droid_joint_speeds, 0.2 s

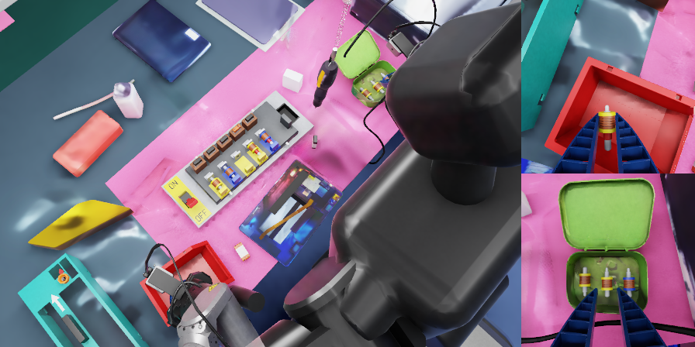R joints -36 -94 94 -122 12 36 26, 257 -401 74, 50 -5 -87, -11 -99 -1, 25. L joints -26 87 -82 -130 -5 57 -23, 260 364 79, 51 15 -85, 27 -96 0, 19. Camera 62 298 1150, 23 -24 -94, -73 -69 0

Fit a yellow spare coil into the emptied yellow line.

[0.00, 0.00, 0.00, 0.00, 0.00, 0.00, 0.00, 0.75, 0.00, 0.01, 0.00, 0.00, 0.00, -0.01, 0.00, 1.00]
